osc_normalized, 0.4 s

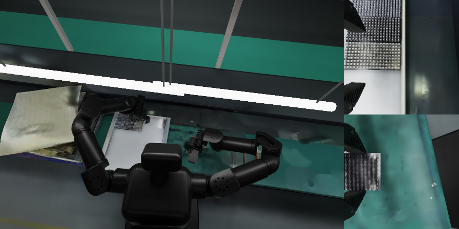R 298 -181 75, 12 2 -99, 31 95 6, 68. L 499 204 67, 13 18 -97, -7 -98 -19, 91. Camera -147 -40 1260, 52 0 -86, 5 -100 2

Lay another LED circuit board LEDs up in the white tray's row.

[0.066, 0.088, 0.080, 0.248, 0.008, -0.326, -0.05, -0.059, -0.085, 0.062, -0.191, -0.024, -0.026, -0.66]
